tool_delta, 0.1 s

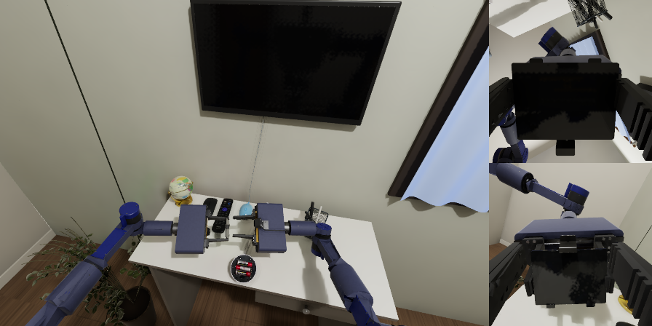R -20 596 470, -99 -10 -5, -1 -39 92, 49. L -60 626 482, 99 9 6, -1 -42 91, 59. Base. Camera 783, 0 59 80, 100 -1 0

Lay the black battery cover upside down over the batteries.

R504500495500500500533 L500500500500500500492 B500500500
